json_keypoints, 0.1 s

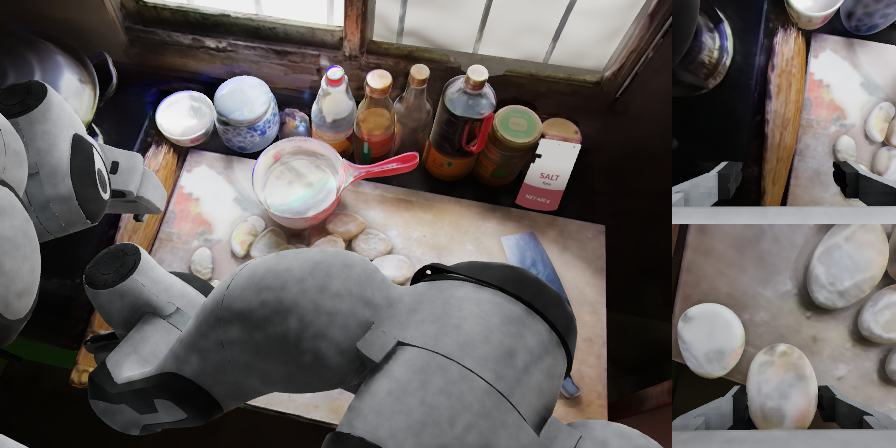R 214 300 39, -17 -8 -98, 38 -93 1, 53. L 401 455 132, 0 0 -100, 17 -99 0, 78. Camera 85 23 889, 44 9 -89, 20 -98 0
{"right": {"points": [234.8, 310.3, 157.0, 200.4, 334.0, 38.7, 228.0, 266.7, 39.6]}, "left": {"points": [400.6, 455.7, 252.2, 409.3, 406.9, 132.4, 392.5, 503.5, 132.0]}}

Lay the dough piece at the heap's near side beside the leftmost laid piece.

{"right": {"points": [237.4, 311.7, 155.6, 203.6, 336.1, 37.5, 231.1, 269.9, 37.7]}, "left": {"points": [400.6, 455.6, 252.2, 409.3, 406.9, 132.3, 392.5, 503.5, 132.0]}}
